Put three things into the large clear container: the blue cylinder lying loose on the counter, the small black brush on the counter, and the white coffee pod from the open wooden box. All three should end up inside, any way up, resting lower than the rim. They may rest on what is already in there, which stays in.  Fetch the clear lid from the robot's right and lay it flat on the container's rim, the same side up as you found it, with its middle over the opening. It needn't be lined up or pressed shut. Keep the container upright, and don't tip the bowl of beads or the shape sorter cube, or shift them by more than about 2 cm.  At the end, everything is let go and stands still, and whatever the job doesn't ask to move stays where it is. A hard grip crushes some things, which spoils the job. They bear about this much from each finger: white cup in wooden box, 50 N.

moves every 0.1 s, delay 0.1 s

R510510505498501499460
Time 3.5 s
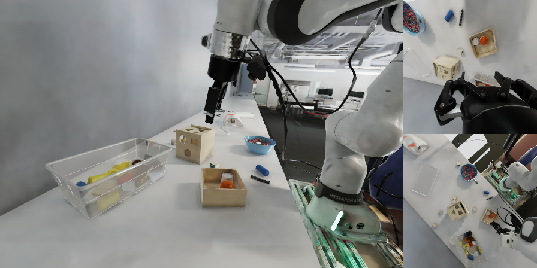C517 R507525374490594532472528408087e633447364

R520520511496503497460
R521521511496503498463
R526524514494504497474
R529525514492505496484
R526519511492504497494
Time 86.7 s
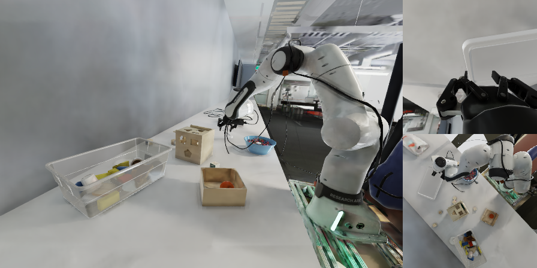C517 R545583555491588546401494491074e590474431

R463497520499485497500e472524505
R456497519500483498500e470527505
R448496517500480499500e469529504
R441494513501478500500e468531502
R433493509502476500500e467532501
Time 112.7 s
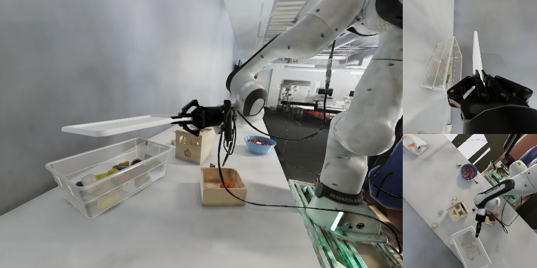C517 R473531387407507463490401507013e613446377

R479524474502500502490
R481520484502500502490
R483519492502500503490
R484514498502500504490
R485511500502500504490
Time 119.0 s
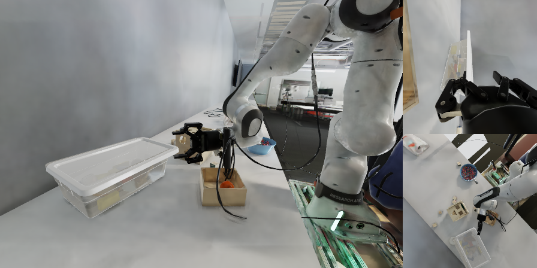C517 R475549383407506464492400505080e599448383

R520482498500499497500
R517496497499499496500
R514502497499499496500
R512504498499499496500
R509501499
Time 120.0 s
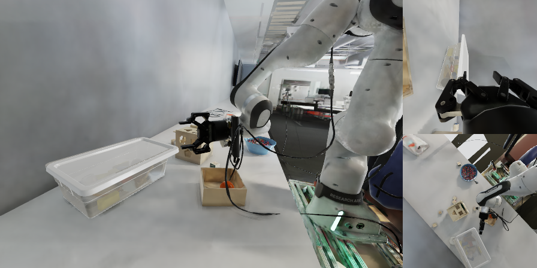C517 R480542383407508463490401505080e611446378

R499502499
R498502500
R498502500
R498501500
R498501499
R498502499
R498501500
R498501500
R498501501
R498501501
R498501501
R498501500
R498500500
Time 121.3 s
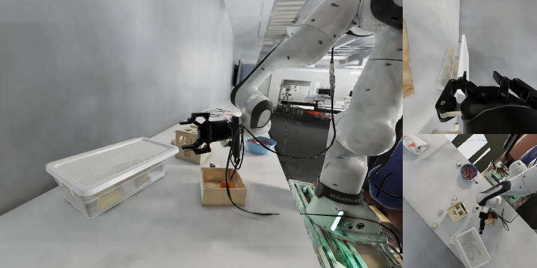C517 R481543383407508463489401505080e611446378

R498500500
R498499500
hold
hold
hold
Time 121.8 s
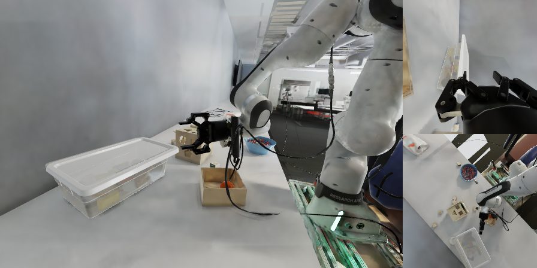C517 R480543383407508463490401505080e611446378

hold
hold
hold
hold
hold
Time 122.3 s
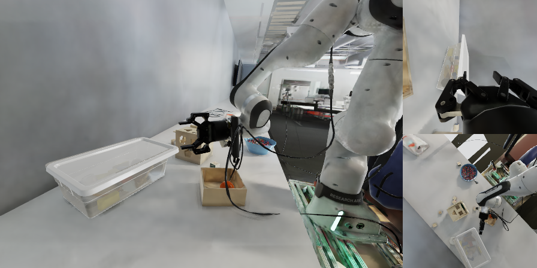C517 R480543383407508463490401505080e611446378

hold
hold
hold
hold
hold
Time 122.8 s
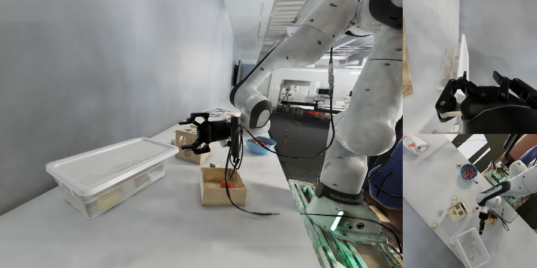C517 R480543383407508463490401505080e611446378

hold
hold
hold
hold
hold
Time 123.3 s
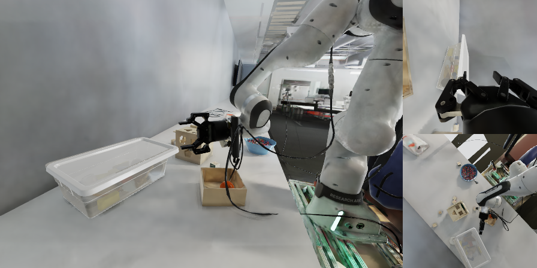C517 R480543383407508463490401505080e611446378

done
